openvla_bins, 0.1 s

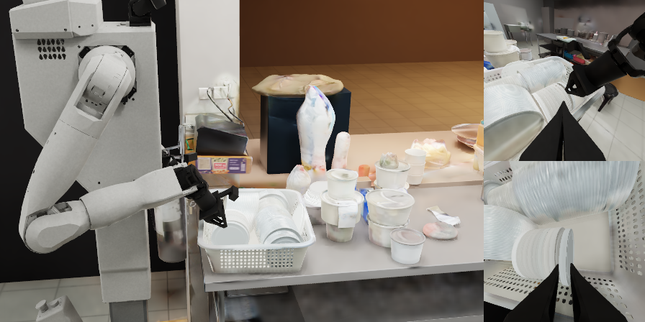R -59 198 1832, 50 70 51, 2 58 -82, 18. L -127 104 1889, 74 45 -49, -62 18 -76, 0. Camera 936, 0 -94 -34

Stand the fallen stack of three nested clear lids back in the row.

128 127 128 132 129 128 48 128 128 128 128 128 128 0
